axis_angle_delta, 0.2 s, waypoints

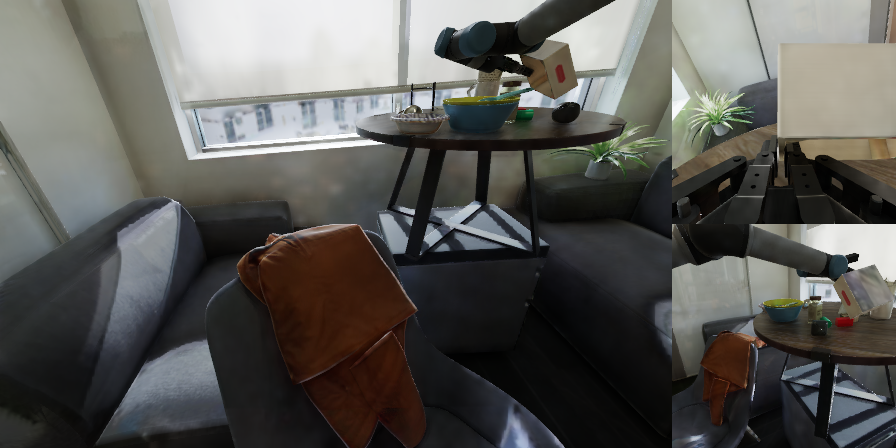R 733 -504 129, -45 -83 -32, -83 53 -20, 5. Camera 180 516 133, 78 -42 -46, -50 -86 -6

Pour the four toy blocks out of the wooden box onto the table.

position: -0.8 -1.1 2.0; rotation: 0.74 -0.67 -0.02 2.0; gripper: 0.0
